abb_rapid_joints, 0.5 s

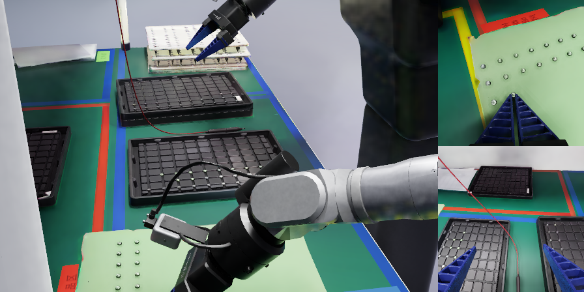R joints 34 -45 -33 -140 -61 50 -89, 328 -386 230, 81 11 -58, 12 -99 -2, 103. L joints -23 57 -47 -95 19 28 46, 452 244 11, 67 -23 -71, -33 -94 0, 7. Camera 467 914 616, -14 -89 -44, -99 15 0
T_ROB_R: MoveAbsJ [33.9,-45.2,-32.8,-139.8,-61.1,49.6,-88.5], vmax, fine, tool0;
T_ROB_R: g_MoveTo 103.4;
T_ROB_L: MoveAbsJ [-22.7,56.7,-47.3,-94.8,19.2,27.8,46.2], vmax, fine, tool0;
T_ROB_L: g_MoveTo 6.9;

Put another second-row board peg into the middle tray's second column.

T_ROB_L: MoveAbsJ [-23.2,57.5,-47.2,-97.4,19.8,30.0,46.2], vmax, fine, tool0;
T_ROB_L: g_MoveTo 0.0;
